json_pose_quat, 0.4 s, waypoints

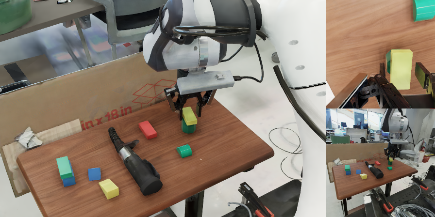R 620 -118 56, 0 0 -100, 22 98 0, 45. Camera -187 406 839, 69 -38 -62, -48 -88 0
{"arm": {"position": [0.620, -0.118, 0.056], "rotation": [0.001, -0.110, -0.994, 0.000], "gripper": 0.045}}

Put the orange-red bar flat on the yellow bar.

{"arm": {"position": [0.623, -0.111, 0.086], "rotation": [0.003, -0.109, -0.994, 0.000], "gripper": 0.054}}
